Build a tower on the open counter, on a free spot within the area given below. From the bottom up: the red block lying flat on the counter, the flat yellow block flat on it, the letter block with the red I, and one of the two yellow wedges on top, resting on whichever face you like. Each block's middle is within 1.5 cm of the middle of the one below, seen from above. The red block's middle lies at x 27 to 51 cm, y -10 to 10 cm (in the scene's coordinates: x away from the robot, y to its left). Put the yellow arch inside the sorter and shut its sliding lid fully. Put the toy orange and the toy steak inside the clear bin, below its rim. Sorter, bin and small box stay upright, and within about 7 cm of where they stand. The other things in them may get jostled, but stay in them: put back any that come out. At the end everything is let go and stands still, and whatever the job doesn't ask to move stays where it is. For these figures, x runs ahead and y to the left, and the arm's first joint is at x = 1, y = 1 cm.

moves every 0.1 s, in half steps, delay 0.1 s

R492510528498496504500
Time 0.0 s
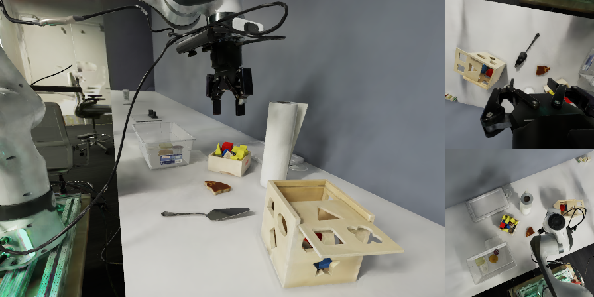C518 R506524385508599491440512579087e385441363

R487520555495494510500
R479528579493490514500
R482524565493494512500
R488524565493496514500
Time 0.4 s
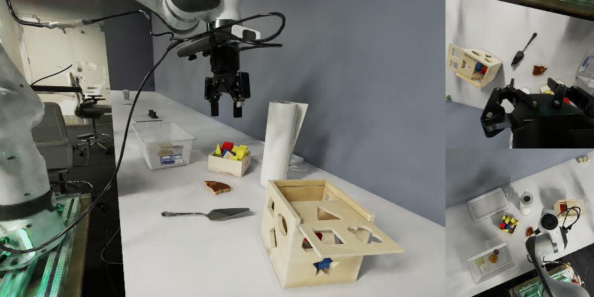C518 R504528394506599489436512576087e387441365

R492524568493496514500
R493526578491494516500
R496520562493496514500
R502522566493496516460
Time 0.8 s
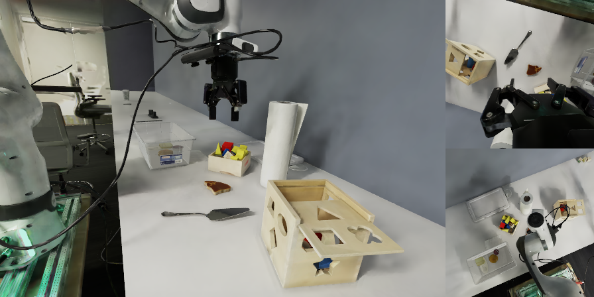C518 R503532404501599486432511572087e393441369

R506524570493496516460
R509528583493494518460
R506522564493496514470
R512526567493496516480
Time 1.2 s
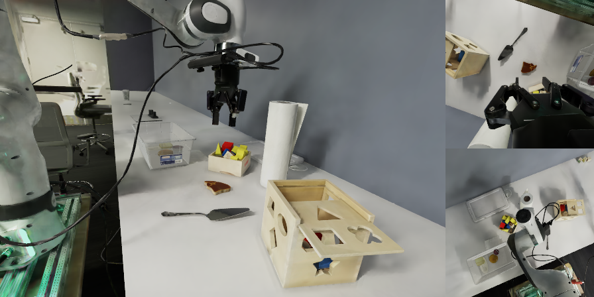C518 R504535412497598483429510569061e400442374

R516528569493496516489
R521530579491496518500
R518524563493498516500
R524526566493496516500
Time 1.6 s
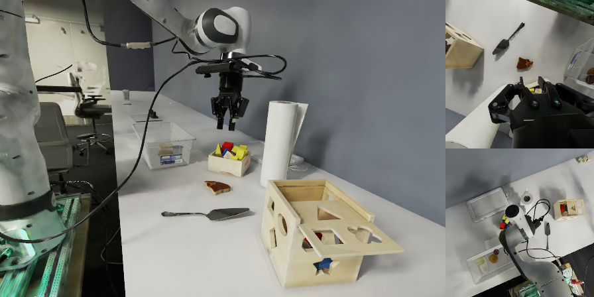C518 R506540422492597479425508566045e409445380

R530530568493496516500
R536532576491494518500
R527526560493496516500
R535530560493494516500
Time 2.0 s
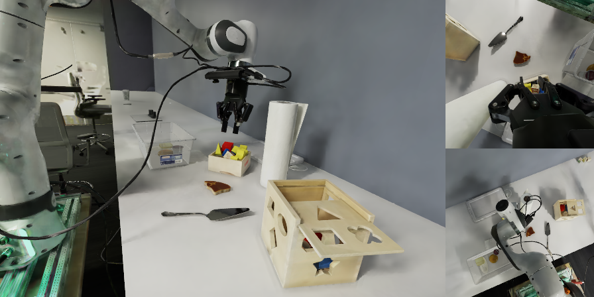C518 R509544431487596475423506563045e418451387

R541532560493494516500
R544532563491492518500
R539528554493492516500
R537530546493492514500
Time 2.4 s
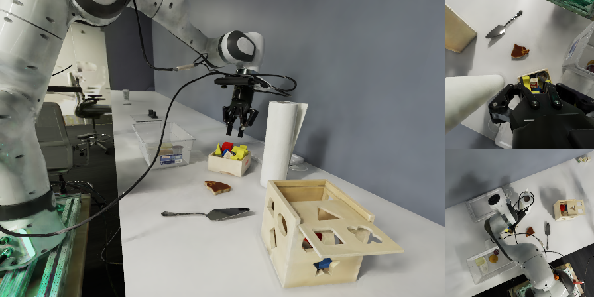C518 R515550441482594471420503560045e429461396

R536528536495492512500
R532522528495494512500
R529518524495494510500
R523516519495494510500
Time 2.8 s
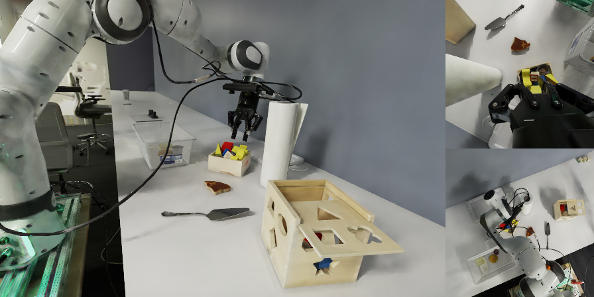C518 R519554445479593469419501558045e436470401

R519512517496494508500
R515510515496496508500
R513510513496496506500
R513510511496496506500
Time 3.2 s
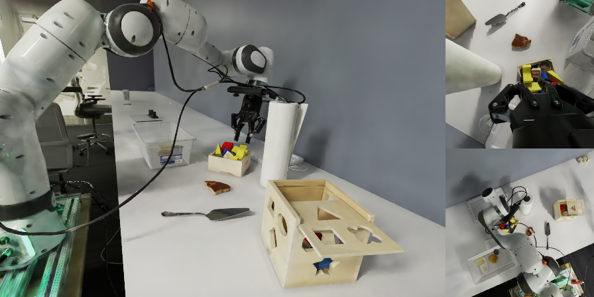C518 R522557448477592468418500557045e440476404

R512510509496494506500
R508506504496496506500
R506502502496496504500
hold
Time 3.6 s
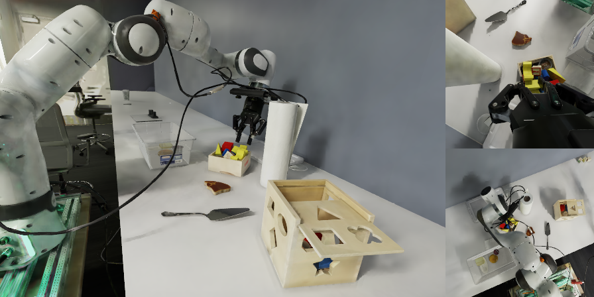C518 R523558449476591467418499557045e442480406

R500496496
R498496494
R498496494
R498498494
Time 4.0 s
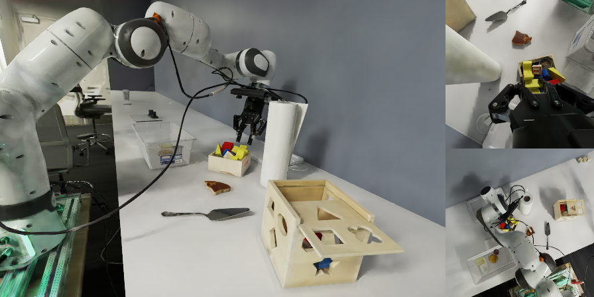C518 R523558450476591467417498556045e443482407

hold
hold
hold
hold
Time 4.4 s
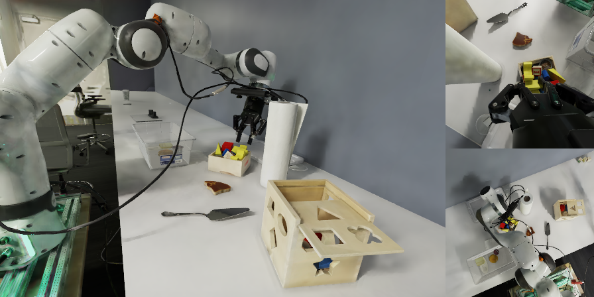C518 R523558449475590465417499555045e443482407

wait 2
R496514496
R492526492
R491534489502498500500
R493532490
R495530490
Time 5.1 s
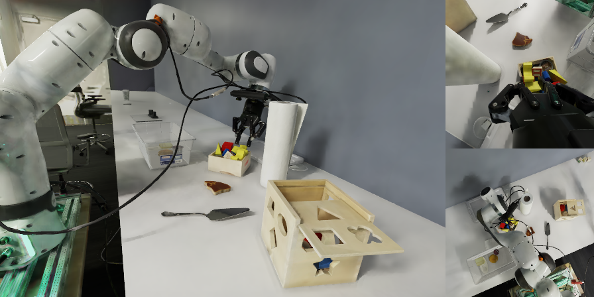C518 R522561448474590464417498555045e443483407

R495524488
R493520488
R493516486
R491514485
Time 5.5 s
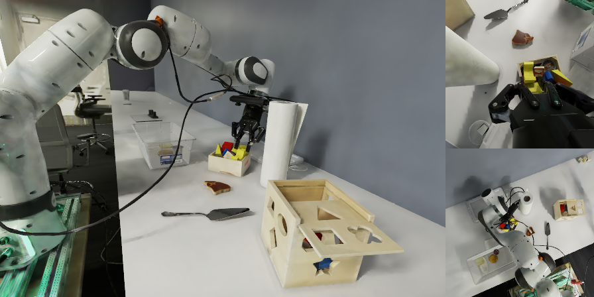C518 R522566448474590464416498554045e443482407

R491514485
R493508486
R493504488
R495500490
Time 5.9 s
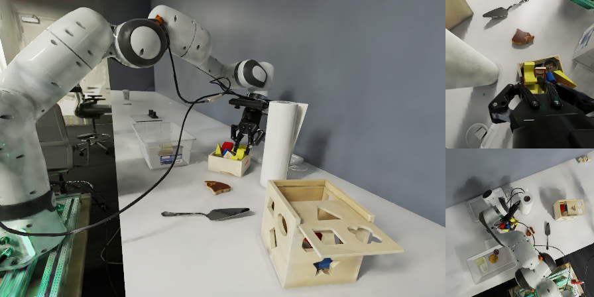C518 R521567447474590464416498554045e443482407

R496498492
R496496492
R496496494
R492498492
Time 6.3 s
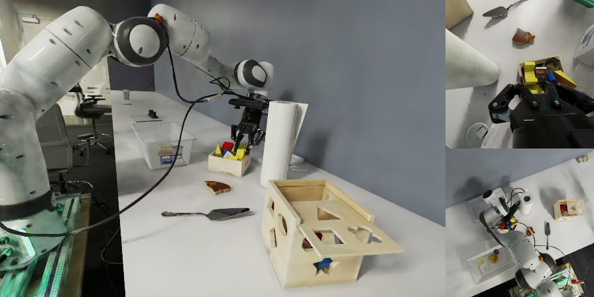C518 R522567447476590465416498554045e442480406

R488506491
R484514493
R486516497
R492514500
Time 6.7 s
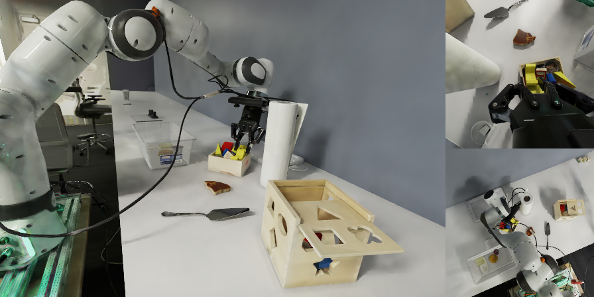C518 R521566446477591466416499554045e441477405

R496506504
R500500504
R504498504
R504498504
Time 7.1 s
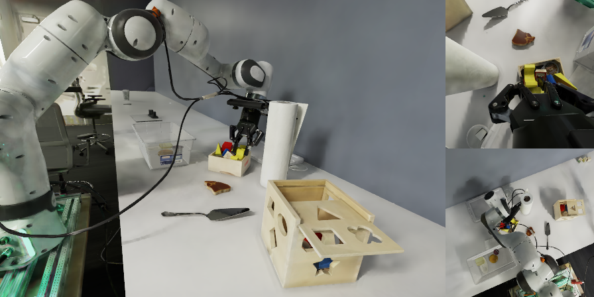C518 R520567445476591465416498554045e441477405

R504498504
R504498504
R504498504
R502498504
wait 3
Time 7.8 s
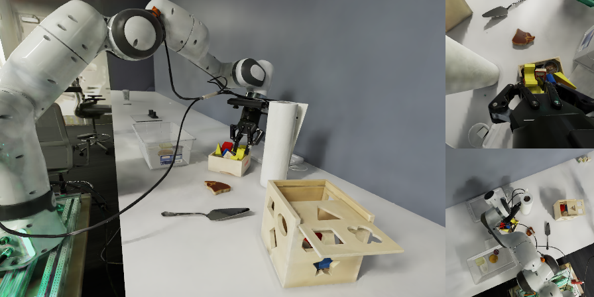C518 R521567446476591466416498554045e441477404

hold
R500504500498500502460
R500504500498500502460
R500504500498500502460
R498502500498500502467
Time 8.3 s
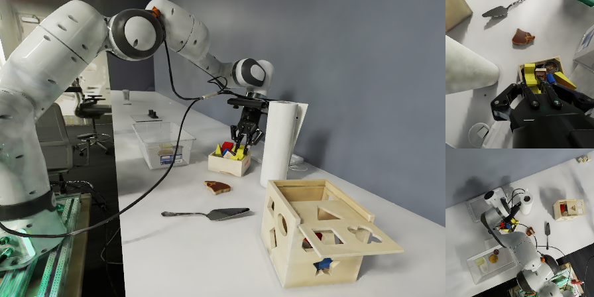C518 R521567446476591466416498554030e441477404

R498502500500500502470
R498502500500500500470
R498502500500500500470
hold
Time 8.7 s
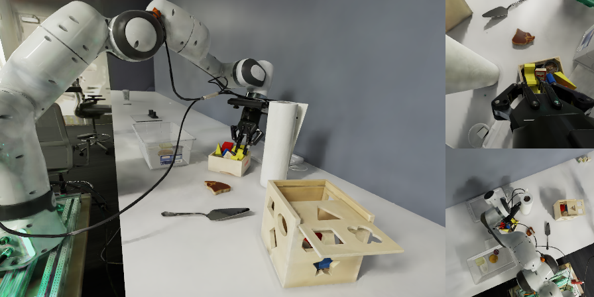C518 R521567446476591466416498555030e441477404

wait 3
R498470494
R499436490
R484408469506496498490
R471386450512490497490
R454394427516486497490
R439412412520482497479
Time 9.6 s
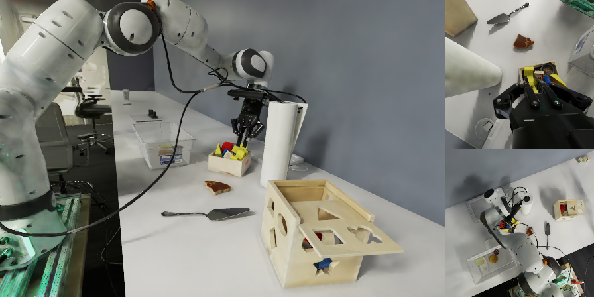C518 R520557443477592467416498554017e438473402

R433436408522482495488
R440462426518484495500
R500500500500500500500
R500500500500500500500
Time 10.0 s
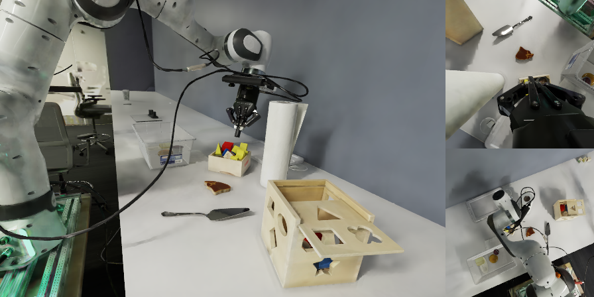C518 R515547433479594473413495549000e430460393

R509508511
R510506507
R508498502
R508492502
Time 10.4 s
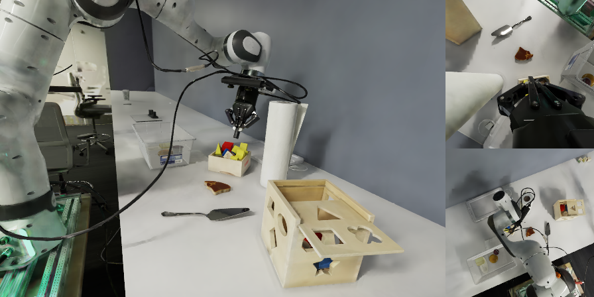C518 R515549433478594472413494549000e429459393

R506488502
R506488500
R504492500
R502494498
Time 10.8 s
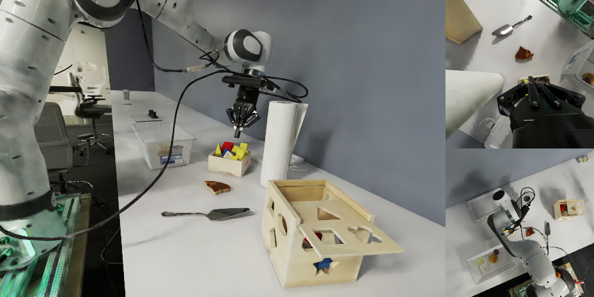C518 R516548434479594473413494549000e430460393

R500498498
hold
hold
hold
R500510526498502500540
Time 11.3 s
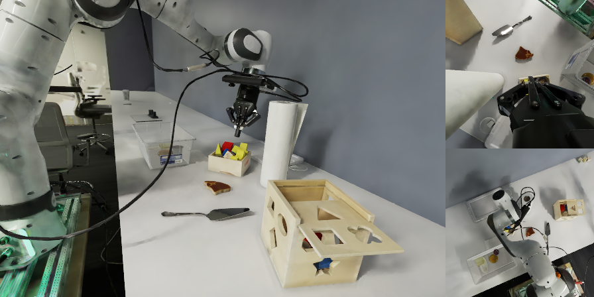C518 R516547434479594473413494549000e430460393

R501518556496504498540
R502524576494506498540
R502522568496504498533
R519522553496504498525
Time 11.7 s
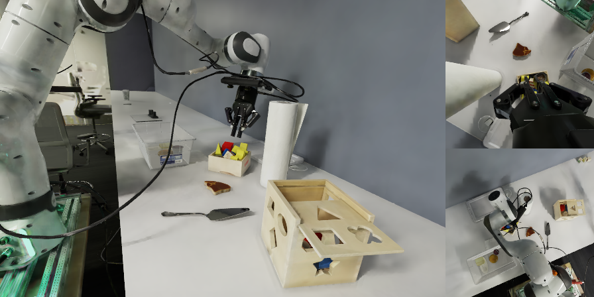C518 R515550442479593472414496551029e432463397

R532520534496504498516
R541518522496504498507
R541518518
R535516516
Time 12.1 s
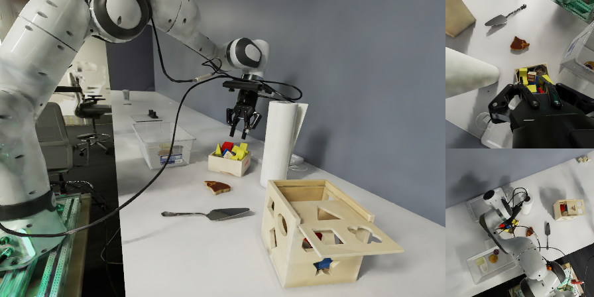C518 R518553447478593471415497553046e436468400

R531514512
R527510510496502498500
R525508509
R525508509
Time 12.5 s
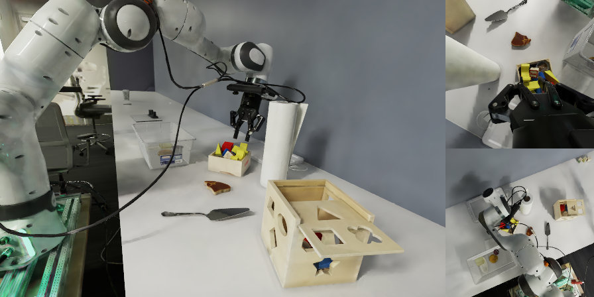C518 R521555449478593471416497554046e439473402

R523508509
R518506505
R514504503
R510500501
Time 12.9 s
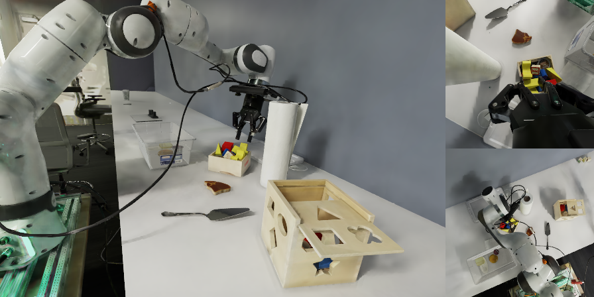C518 R523556450478593471416497555046e441476404

R508498498
R506498498
R506500496
R504500496
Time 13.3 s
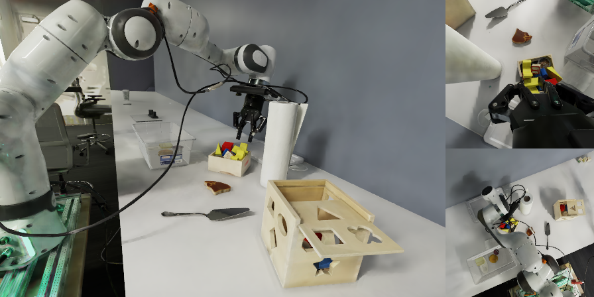C518 R524556450478593471416497555046e441477404

R504502496
hold
hold
hold
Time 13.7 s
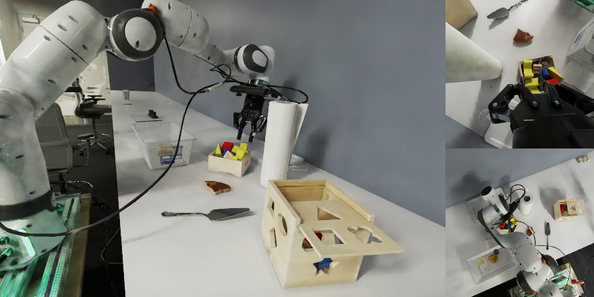C518 R524556450479593470416499554046e441477405

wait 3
R494516496
R493530490500500502500
R489540487
R493536488
R495534490
R496530492
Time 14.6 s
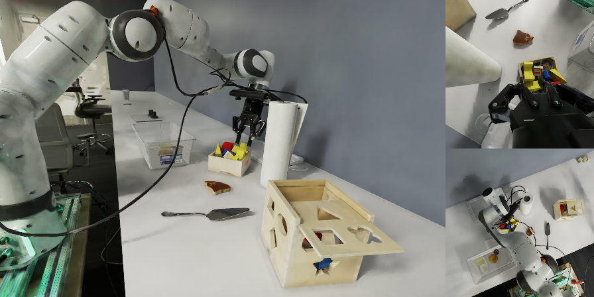C518 R523560448477592468416498554046e441478405

R496528494
R494524494
R494522492
R494520492
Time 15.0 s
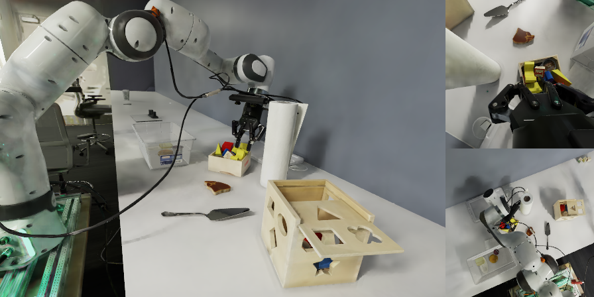C518 R522564447477592468416498554046e441478405

R494518492
R494512492
R494506494
R494500496
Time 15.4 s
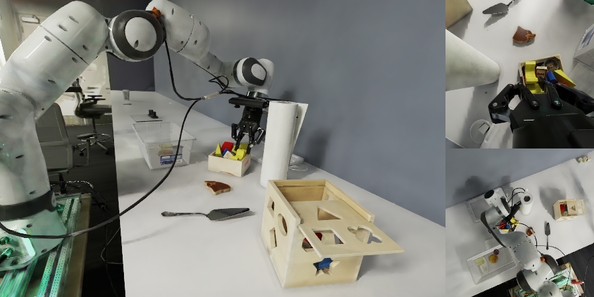C518 R522567447477592468416498554046e441478404

R496498496
R496496496
R492498494
R488504491
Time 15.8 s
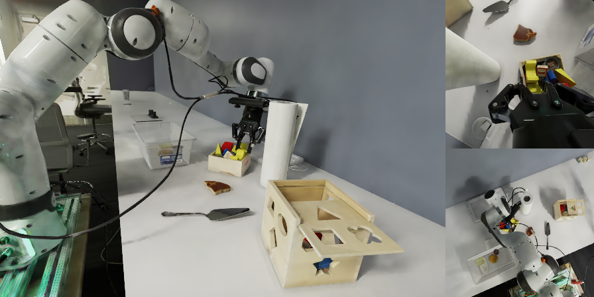C518 R523566447479593469416499554046e441477404

R486510493
R488512497
R492510502
R498506504
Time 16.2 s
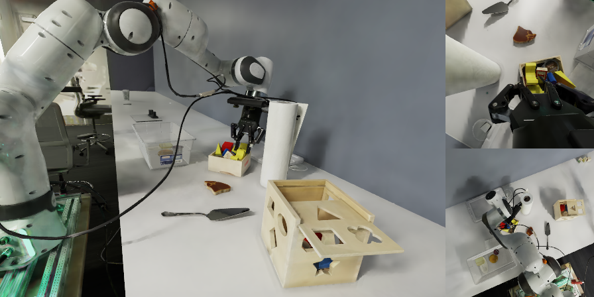C518 R522566446479593469416499554046e440474403

hold
R504498502
R504498502
R504498502
R504498502
R504498502
R504498502500500500460
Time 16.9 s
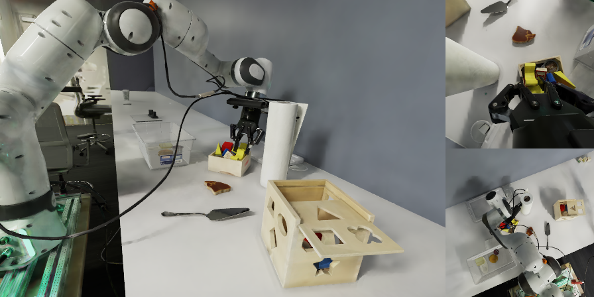C518 R521566446478593470416498554046e440474403

R504500502500500500460
R502500502500500502460
R500502500498500502467
R500502500498500502470
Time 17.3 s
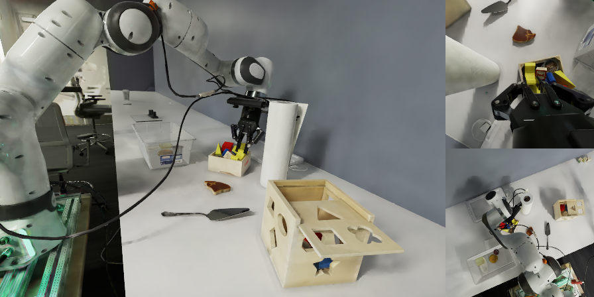C518 R522566446479593470416498554030e440474403

R500504500498500502470
R500504500498500502470
hold
hold
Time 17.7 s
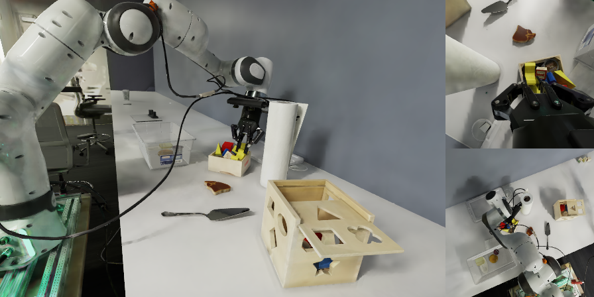C518 R522566446478593470416498554030e440475403

hold
hold
hold
hold
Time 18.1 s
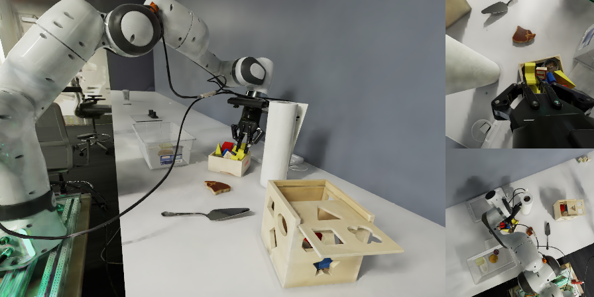C518 R522566446478593469416498555030e440475403

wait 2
R502478500
R506454502
R508432502
R510416503
R491422483506494498490
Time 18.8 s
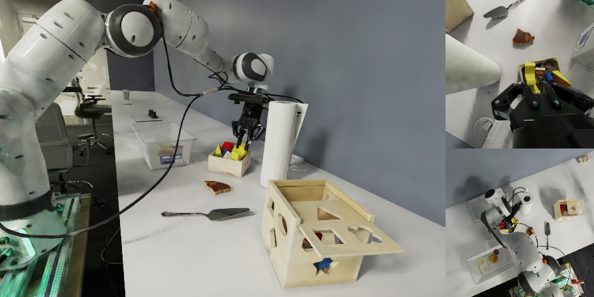C518 R523560446477592469417498555030e440474403

R470430462512488497490
R449434441518484497490
R434442424522484495490
R423450413524484493490
